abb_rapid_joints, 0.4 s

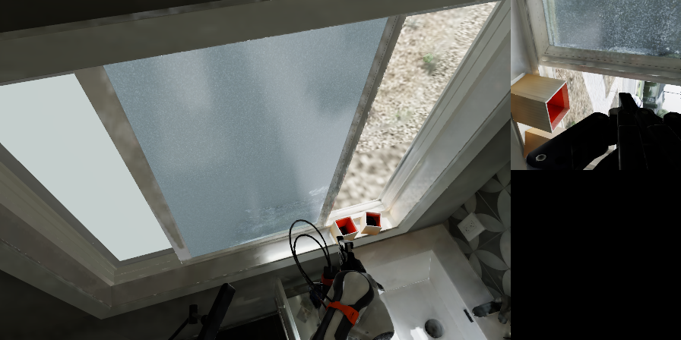R joints 36 -12 14 -126 90 142 -15, 558 -342 354, 94 -2 -35, 35 4 94, 0. Camera 154 -15 1387, 57 -6 -82, -11 -99 0
MoveAbsJ [36.1,-11.5,13.8,-125.6,89.8,142.3,-15.3], vmax, fine, tool0;
g_MoveTo 0.0;

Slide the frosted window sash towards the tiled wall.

MoveAbsJ [38.6,-3.5,15.9,-118.9,108.6,143.2,-29.9], vmax, fine, tool0;
